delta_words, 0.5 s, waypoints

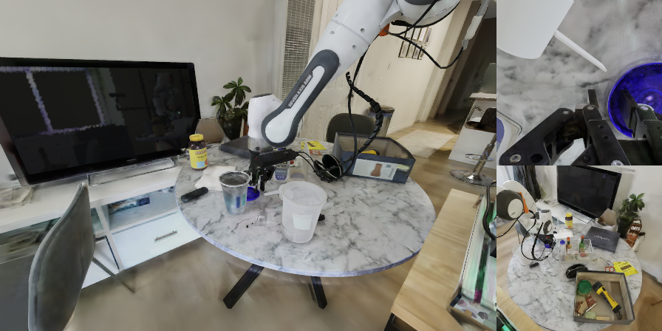R 43 415 652, 0 100 1, -87 0 -49, 28. Camera 430, 0 43 90, 100 0 0

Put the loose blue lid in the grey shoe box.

R right 2 tipnear 1 close 28
